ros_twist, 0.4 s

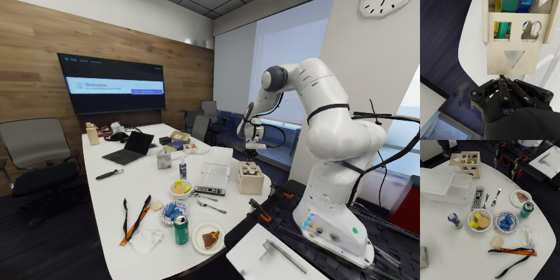R 502 -317 125, -1 1 -100, 68 73 0, 0. Camera -32 574 650, 70 -63 -34, -66 -75 2

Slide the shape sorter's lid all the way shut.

twist: {linear: {x: -0.044, y: 0.057, z: -0.001}, angular: {x: -0.01, y: -0.01, z: -0.01}}
gripper: {position: 0.000}
